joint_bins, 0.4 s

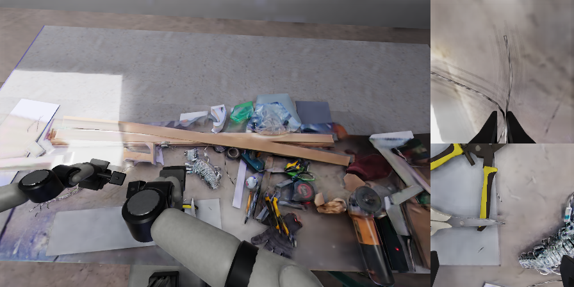R joints -54 73 -75 -142 -5 59 -57, 296 -177 160, -2 1 -100, 100 -1 -2, 89. L joints -43 44 -74 -109 -23 44 -60, 376 117 28, 0 -1 -100, -97 22 0, 7. Camera 235 -278 691, 39 -4 -92, -4 -100 3

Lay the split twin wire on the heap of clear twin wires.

128 128 128 128 128 128 128 252 124 129 127 123 129 131 126 0
